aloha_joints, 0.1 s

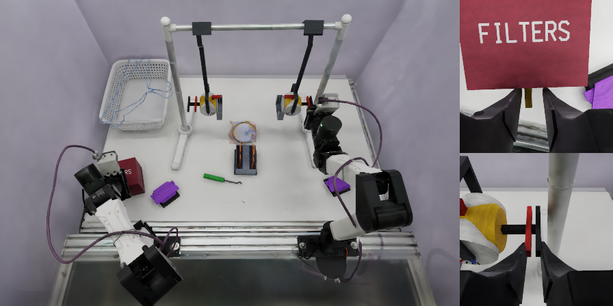R joints 8 84 38 44 8 -1, 444 -265 190, 100 0 -6, 0 -100 2, 17. L joints 40 43 30 -41 16 20, 173 405 86, 62 16 -77, 26 -97 1, 28. Camera -177 35 956, 50 0 -87, 0 -100 0
[0.703, 0.749, 0.528, -0.708, 0.284, 0.344, 0.32, 0.134, 1.473, 0.656, 0.765, 0.146, -0.016, 0.20]

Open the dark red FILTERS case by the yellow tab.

[0.706, 0.753, 0.505, -0.695, 0.257, 0.346, 0.33, 0.134, 1.473, 0.656, 0.765, 0.146, -0.016, 0.00]
